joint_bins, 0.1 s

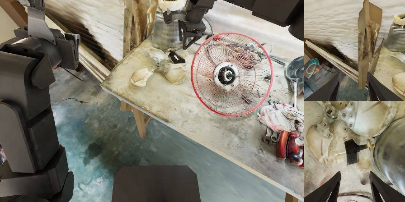R joints -83 16 92 -42 -68 69 60, 678 -102 90, -2 16 -99, 99 13 0, 49. L joints 11 -14 4 133 10 -7 -69, 532 237 218, 96 -4 -27, -10 -97 -22, 44. Torso joints 20. Base. Camera 216 26 432, 50 0 -87, -1 -100 0

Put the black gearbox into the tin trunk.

132 128 126 128 136 128 122 128 128 128 128 128 128 128 128 116 128 128 128 128
